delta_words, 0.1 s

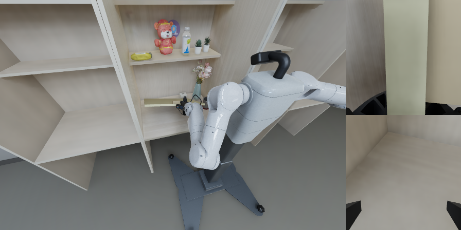R 741 617 929, -48 60 64, 81 1 59, 89. L 68 616 778, -27 47 84, 2 -87 49, 16. Camera 821, 0 69 72, 100 0 0

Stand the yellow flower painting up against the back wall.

L left 6 up 20 away 16 tipnear 1 ccw 1 tipright 2 close 16
